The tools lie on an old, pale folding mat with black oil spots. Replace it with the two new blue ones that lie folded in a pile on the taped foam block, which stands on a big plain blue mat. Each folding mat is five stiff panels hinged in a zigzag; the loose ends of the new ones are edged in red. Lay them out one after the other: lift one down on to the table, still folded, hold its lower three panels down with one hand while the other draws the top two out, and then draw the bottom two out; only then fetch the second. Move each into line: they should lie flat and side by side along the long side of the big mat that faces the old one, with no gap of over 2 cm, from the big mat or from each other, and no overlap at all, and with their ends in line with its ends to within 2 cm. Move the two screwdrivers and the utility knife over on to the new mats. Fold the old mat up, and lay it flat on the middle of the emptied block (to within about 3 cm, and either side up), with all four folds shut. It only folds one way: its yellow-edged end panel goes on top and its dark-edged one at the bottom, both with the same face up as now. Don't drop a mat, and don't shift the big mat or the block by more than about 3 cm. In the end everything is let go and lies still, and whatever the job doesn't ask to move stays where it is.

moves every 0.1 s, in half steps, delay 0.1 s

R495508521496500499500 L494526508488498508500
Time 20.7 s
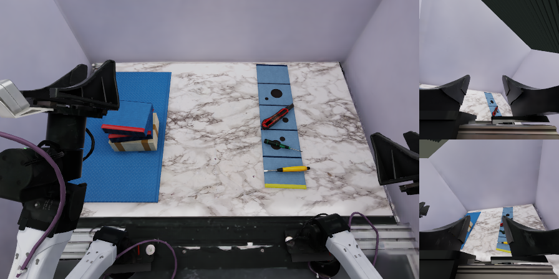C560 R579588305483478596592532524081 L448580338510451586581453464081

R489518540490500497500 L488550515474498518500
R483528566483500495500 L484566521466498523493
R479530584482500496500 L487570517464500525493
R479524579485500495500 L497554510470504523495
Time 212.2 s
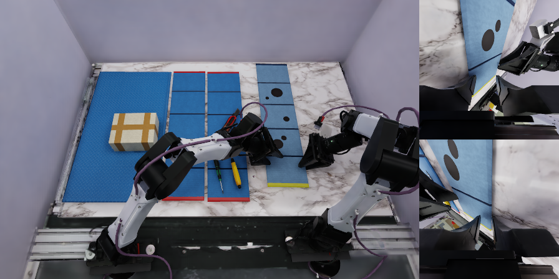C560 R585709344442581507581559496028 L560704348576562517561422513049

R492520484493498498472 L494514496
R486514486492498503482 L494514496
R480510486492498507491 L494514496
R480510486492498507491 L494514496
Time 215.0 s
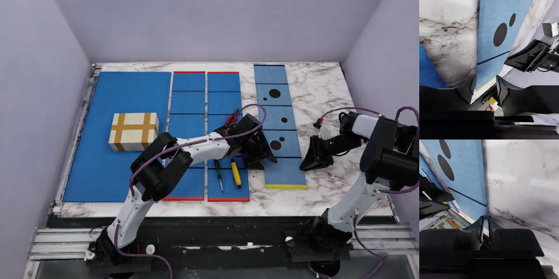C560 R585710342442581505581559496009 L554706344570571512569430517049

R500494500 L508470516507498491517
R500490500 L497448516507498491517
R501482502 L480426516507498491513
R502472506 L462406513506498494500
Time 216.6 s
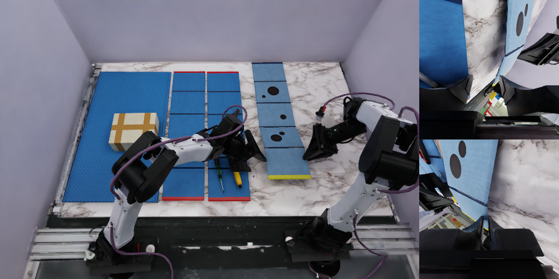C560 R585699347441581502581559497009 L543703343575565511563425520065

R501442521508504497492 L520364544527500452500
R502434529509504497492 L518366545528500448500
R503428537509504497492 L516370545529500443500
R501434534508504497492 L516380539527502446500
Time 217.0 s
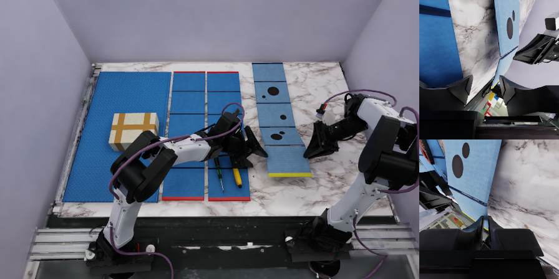C560 R585695348441581502581559496009 L544700346580559515556419518065

R499442528 L518382532527504450500
R500450523 L519388529526504453500
R500458519 L516396526525504457500
R500464517 L512406523522502460500
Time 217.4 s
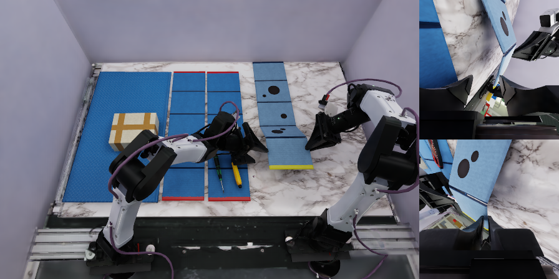C560 R585689353442581504581558497009 L545696349586548517546412515065

R498470513 L510414522521502465500
R498474513 L507420525521502458500
R498476513 L507422531525502451500
R500478513 L504426530525502451500
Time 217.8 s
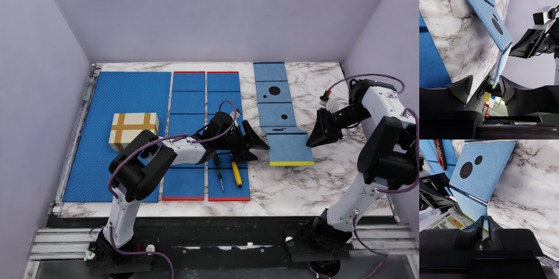C560 R585686354442582505582558497009 L546693350591538520536407511065

R500482511 L503430527521504458500
R499486509 L504420518521504465500
R498488507 L505412515521506469500
R501488508 L504418511520504474500
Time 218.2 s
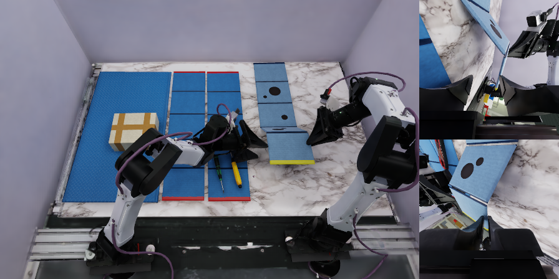C560 R585685354442582505582558497009 L546694352593531521529405511065

R501488508 L501426510518504479500
R501490508 L500430513518504479500
R499494504 L500434511517504481500
L501440510515502484500
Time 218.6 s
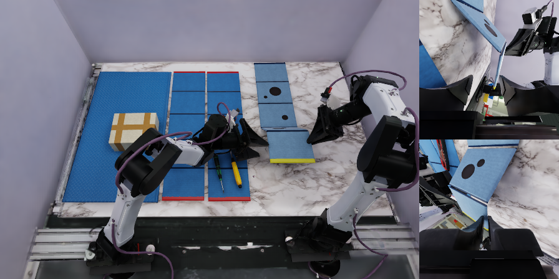C560 R586684355443582505582558497009 L546691353594526520525404508065

L502448506512500487500
L505456502511500490500
L504464501508500493500
L504476501505500496500
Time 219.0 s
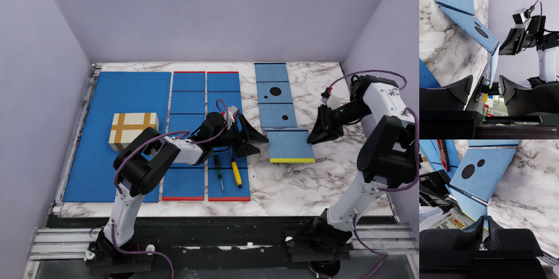C560 R585684355442582505582558496009 L546686354596520521520402504065

L502492499
hold
L501508502
L501508502
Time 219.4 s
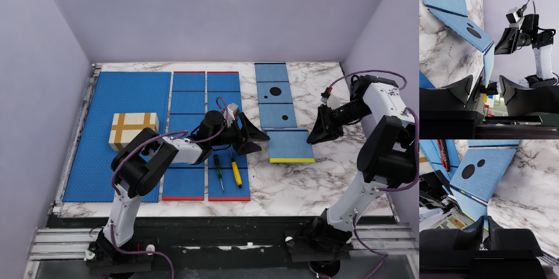C560 R585684355442581505581558496009 L546684354596518521518402502065

L501508502
L501508502
L501506502
L501506502
L501506502
L501506502
L501504502
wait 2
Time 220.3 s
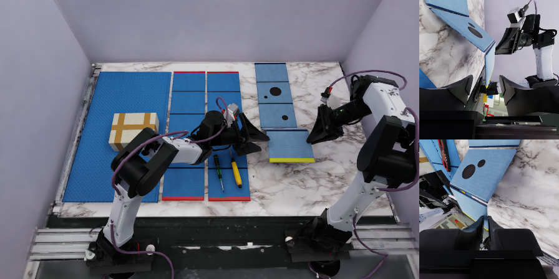C560 R585684355442581505581558496009 L546684354596519521519402503065

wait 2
L525506499502500499494
L551510499500500500494
L565516498500500500490
L573532491497500503494
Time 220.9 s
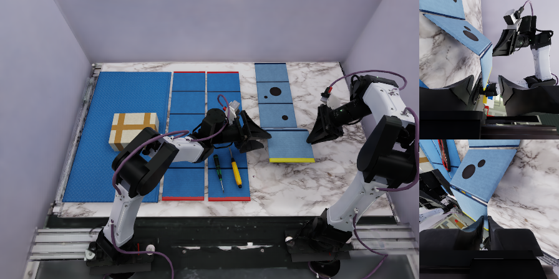C560 R585684355442581505581558496009 L549681356596516522517401500059

L550544484494500506488
L528542490492498507491
L509532497493498505460
L504526501495498504460
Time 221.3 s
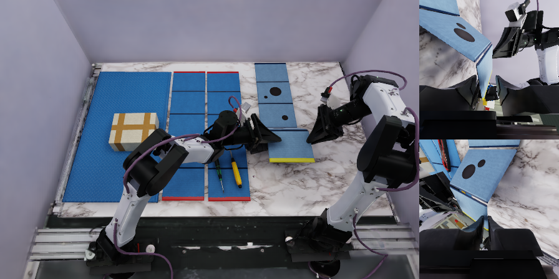C560 R585684355442581505581558496009 L556683354596517521517401500042

L504524499495498504463
L506514498498500501488
L505512496498500501489
L505512496498502501489
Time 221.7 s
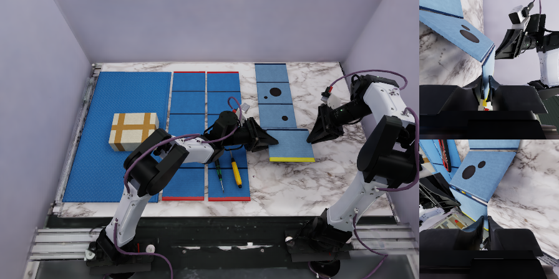C560 R585683356442581506581558496009 L556685355596519522519402502012

L504510494498502501489
L504510494
R499500496 L502508493
R497500497 L502508493
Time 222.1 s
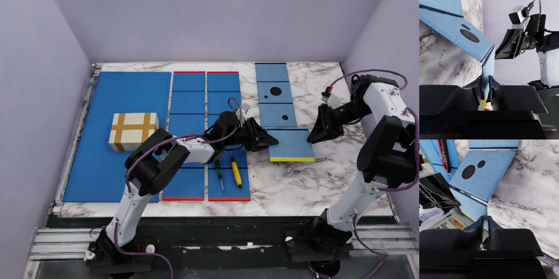C560 R586684356442582506582558497009 L557685355596518522518402502012

R497500497 L502508493
R497500497498500501514 L502508493
R499500496 L502506495
R499500496 L502506495
R497500497499500503490 L498508501501500502492
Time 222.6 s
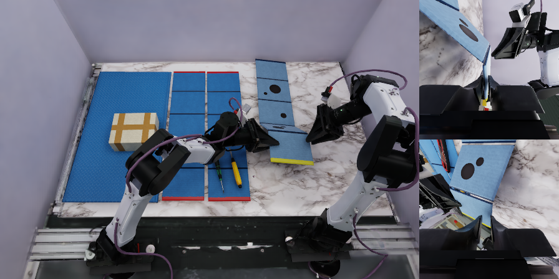C560 R586684356442582506582558496021 L558686353596518521518402502008

R499500498501500502488 L493498509502496499493
R499500498501500502491 L490492514504496499493
L492492513504496499493
L491492512
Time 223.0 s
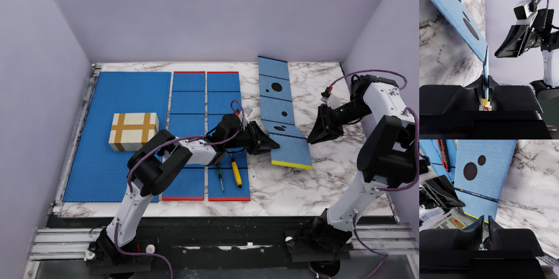C560 R586684356442581505581558496010 L558687352596520519519402503008

L496492506
L496492506
R520502497500500500510 L496492506
R541500496500500500510 L496492506
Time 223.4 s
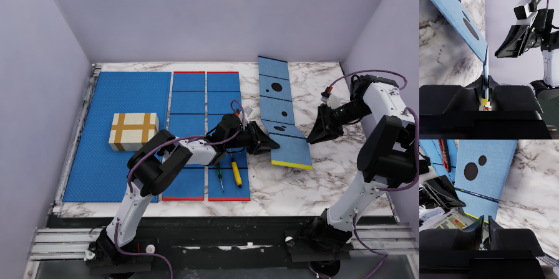C560 R585684356442581505581559496012 L558687352596520519519402503008

R566504506502500499508 L494464496504498492493
R588504520506504498500 L493436487504498486493
R573506538513504495500 L490408478505498479493
R550506546517504494500 L492378471507500472493
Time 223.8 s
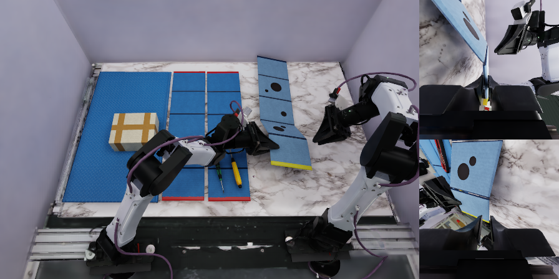C560 R593685357441580507580560493019 L557687352596519520519402503008

R528506548517504494500 L497362467508502469493
R525508559521506495500 L498356465509502467493
R525510570523508494500 L497362461508504468493
R524510572523510494500 L497376455504504471493
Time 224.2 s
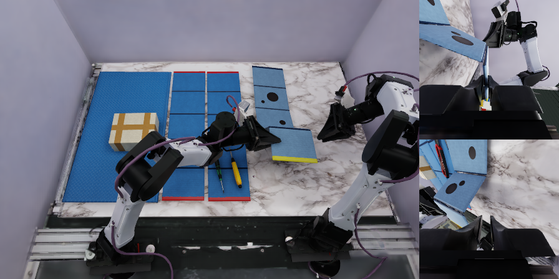C560 R597686360441580511580560494019 L555673351597509523509400500008

R522506569521510495500 L500378445504506475493
R520504563520510495500 L501378438502506480493
R520500557518508496500 L503384437502508482493
R516498545516506497500 L501386436502508487493
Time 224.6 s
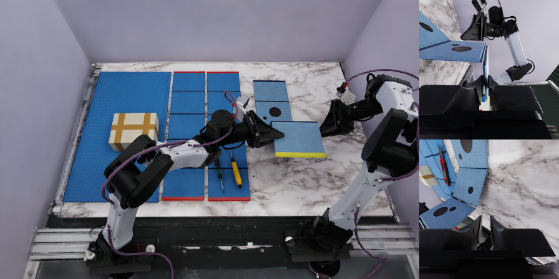C560 R598688366442580518580559494019 L555659347597500524500400497008

R515496537513504495500 L499396437499506490493
R513496529511504496500 L498414441495506493493
R512496528509504497500 L498412439494504496493
R513494525509502497500 L498410439494504496493
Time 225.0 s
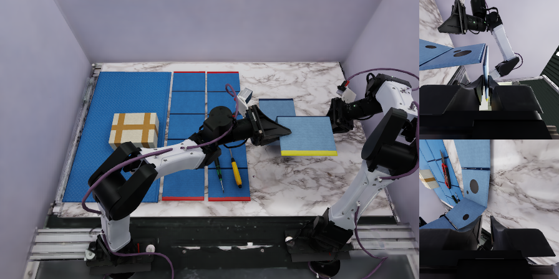C560 R599689368443579520580559495019 L554643341597494523495400494008

R512496523509502495500 L498422448492504496493
R512496521509502495500 L499422456494504496493
R507498514505502496500 L501422466494504496493
R505498509 L503418473496504495493
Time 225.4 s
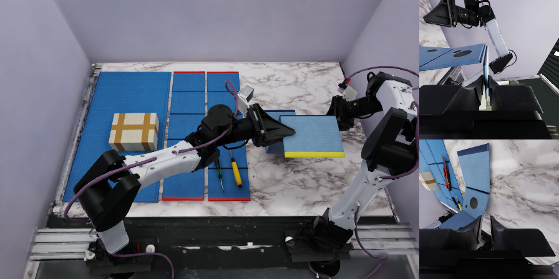C560 R600688371444579523581559496019 L553637336597495523496400495008

R503498503 L502404476498506494493
L501398474499506492493
R501502496 L501400472501506491493
R501502496 L498412471501506491493
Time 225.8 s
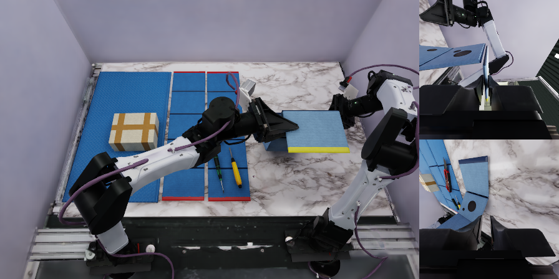C560 R600688372444579524581558496019 L554630337597497524497400496008

R501502496 L498430471499506492493
R501502496 L501436472499506492493
R501502496 L501436472499506492493
R501502496 L501430472501506491493
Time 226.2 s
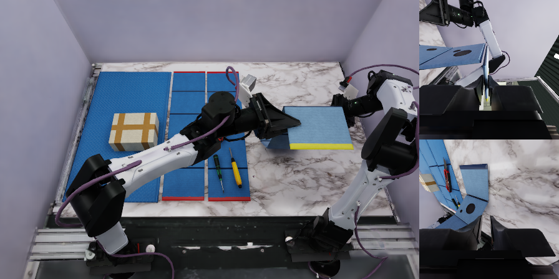C560 R600688372444579524581558496019 L554627337597497524498400497008

R499502496 L498426471502506489493
R499502496 L498424471502506489493
R499502496 L498424471502506489493
R501502496 L498428471502506489493
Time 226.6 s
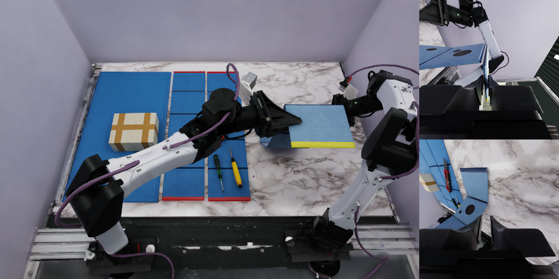C560 R600688372444579524581558496019 L554625337597498524499400498008

R499502496 L498434471502506489493
R499502496 L497440469502506489493
L498442471502506489493
L498440471502506489493
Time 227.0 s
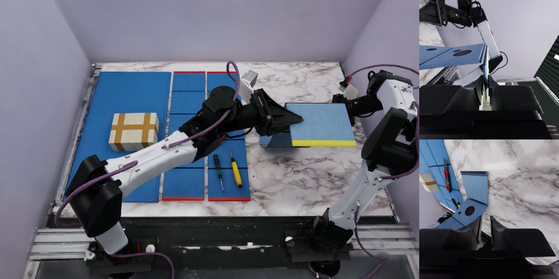C560 R600688372445580524581558496019 L554623337597498524499400498008

L497444473502506489493
L496456478503506490493
L498478488502504495493
hold
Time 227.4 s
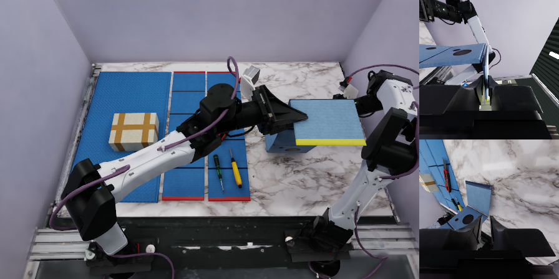C560 R601688372445580524582558496019 L553614333597493522493400496008

L505512502
L505512502
L505512502
L503512503
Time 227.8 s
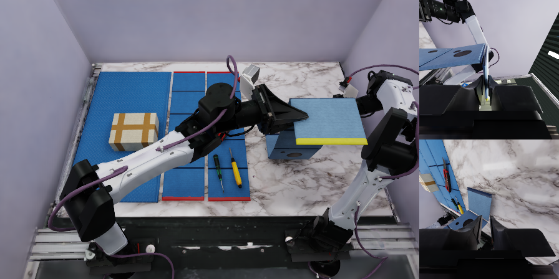C560 R601688372445580524582558496019 L553614333597492522493400496008

L504512505
L504512505
L504512505
L505512507
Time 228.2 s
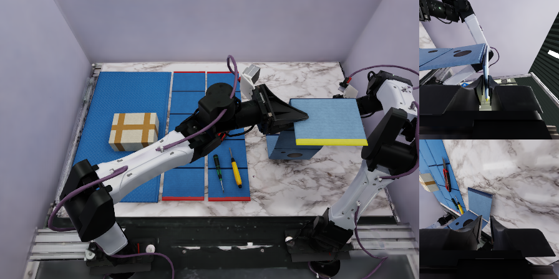C560 R600688371445580524581558496019 L553614333597492521493400496008

L505512507
L502510506
L501506504
hold
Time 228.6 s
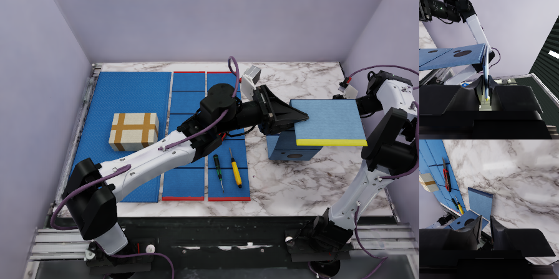C560 R600688371445580524581558496019 L554616333597493521493400497008

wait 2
L500502530
L502502559
L503512580
L502522589
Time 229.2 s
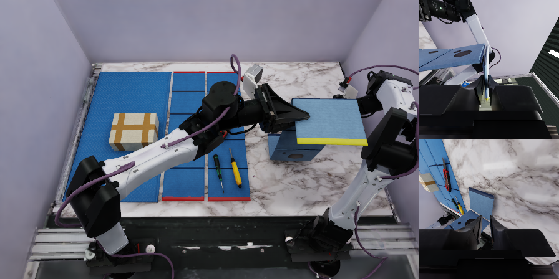C560 R600688371445580524581558496019 L555616336598493520493400496008

L499542575
L502552554
L504566530
L504580518
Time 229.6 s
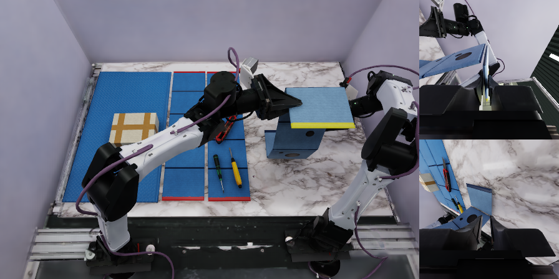C560 R600688371445580524581558496019 L555623348597493522494400496008

L501578508
L499592503
L498598501495500504493
L497602499495498504493
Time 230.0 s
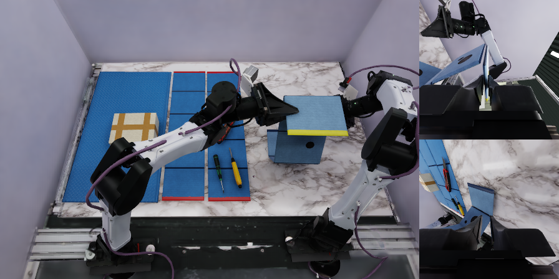C560 R600688371445580524581558496019 L556633349598492520493400495008

L499608498495498504493
L500610500495498504493
L501606502
L499608504498496505493
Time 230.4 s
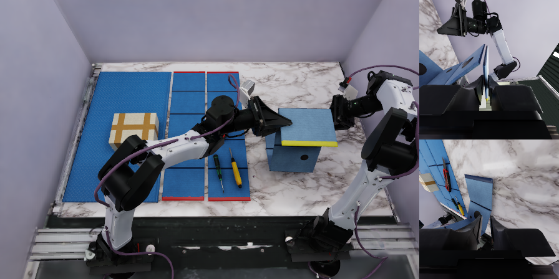C560 R600688371445580524581558496019 L556647349598494520494400496008

L499608504498496505493
L499604504499496504493
L500606513498496507493
L501608521498496507493
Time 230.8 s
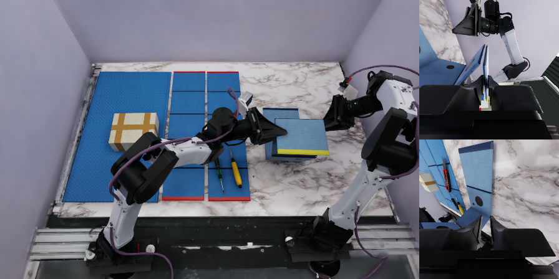C560 R600688371445580524581558496019 L557662350598495520496400496008

L497594522496496508493
L499584539497498510493
L500572553498498511493
L499548556501498508493
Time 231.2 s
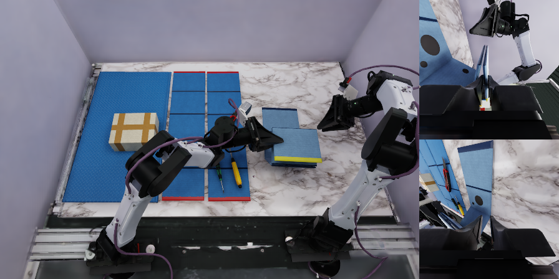C560 R600688371445580524581558496019 L558676352598499520499400498008

L498550560496496518493
L497558552491498529493
L501562544490500531493
L500572536486500539493
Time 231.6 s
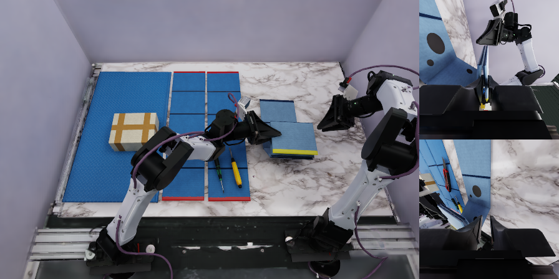C560 R600688371445580524581558496019 L559678360598502522503400496008

L497582527483498542493
L495586523481498543493
L493578517482498540493
L491572516484498538493
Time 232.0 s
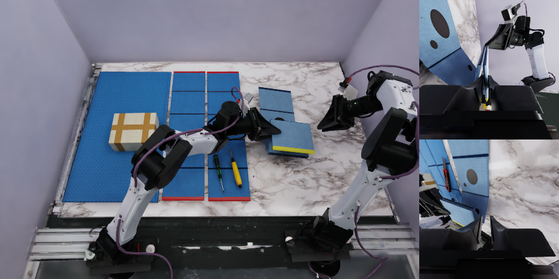C560 R600688371445580524581558496019 L560683364597515521516401498008

L488568513483496536493
L487564511485496535493
L486566509485496535493
L488566508485496535493
